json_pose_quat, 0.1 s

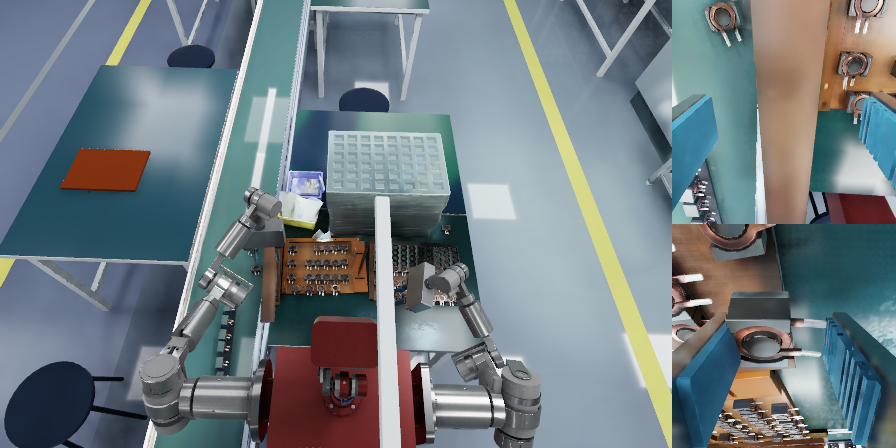R 394 -197 62, 7 47 -88, -99 17 1, 37. L 482 259 162, -14 -2 -99, 10 -99 0, 67. Camera -107 18 1342, 53 1 -85, 3 -100 1
{"right": {"position": [0.394, -0.197, 0.062], "rotation": [0.182, -0.626, 0.741, 0.161], "gripper": 0.037}, "left": {"position": [0.482, 0.259, 0.162], "rotation": [0.004, 0.996, 0.051, -0.069], "gripper": 0.067}}

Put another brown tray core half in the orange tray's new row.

{"right": {"position": [0.394, -0.197, 0.063], "gripper": 0.026}, "left": {"gripper": 0.065}}
